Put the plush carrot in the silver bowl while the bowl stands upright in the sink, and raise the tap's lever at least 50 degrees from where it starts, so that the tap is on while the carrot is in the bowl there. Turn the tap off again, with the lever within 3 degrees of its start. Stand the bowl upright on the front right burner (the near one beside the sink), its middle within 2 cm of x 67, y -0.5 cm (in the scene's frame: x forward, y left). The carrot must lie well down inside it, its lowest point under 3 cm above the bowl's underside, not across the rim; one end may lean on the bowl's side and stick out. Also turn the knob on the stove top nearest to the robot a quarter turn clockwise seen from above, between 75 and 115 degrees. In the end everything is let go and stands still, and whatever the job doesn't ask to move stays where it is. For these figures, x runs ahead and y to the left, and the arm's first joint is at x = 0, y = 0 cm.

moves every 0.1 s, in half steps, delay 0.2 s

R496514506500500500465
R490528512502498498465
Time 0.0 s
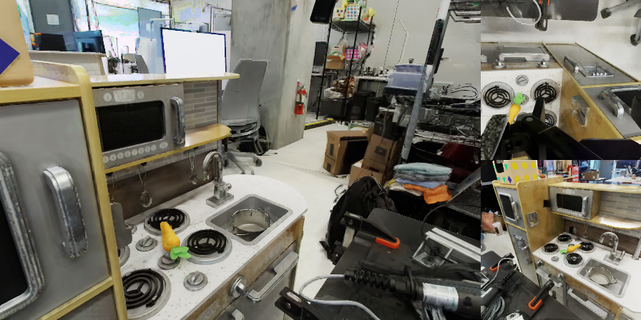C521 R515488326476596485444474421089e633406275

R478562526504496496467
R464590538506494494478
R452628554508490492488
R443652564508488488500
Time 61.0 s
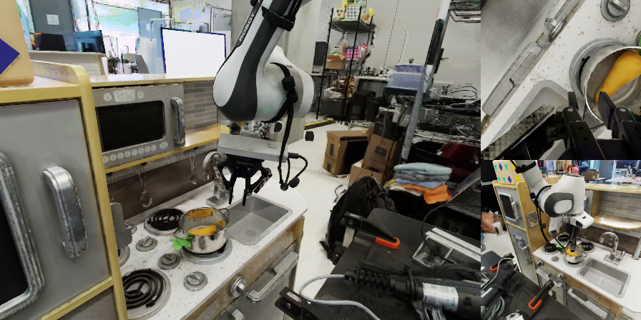C521 R501581393489599500401489501029e560434331

hold
hold
hold
hold
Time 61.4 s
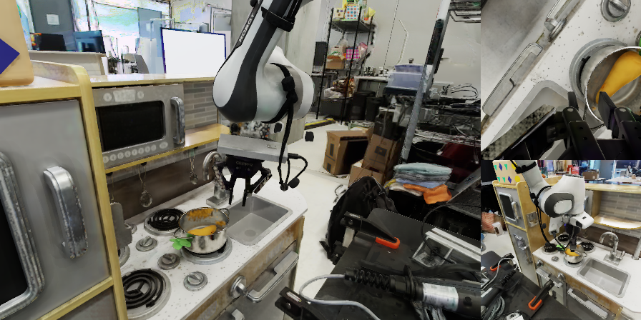C521 R501581393489599500401489501029e560434331

hold
hold
hold
hold
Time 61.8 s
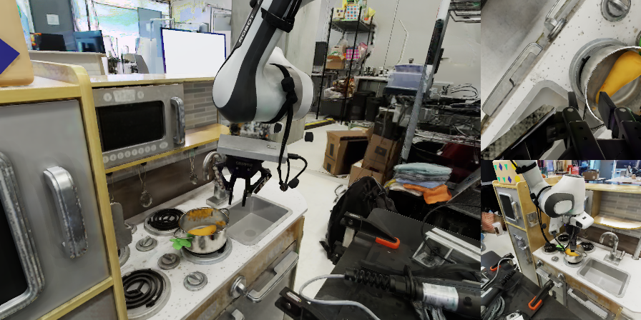C521 R501581394489599500401489501029e560434332

done
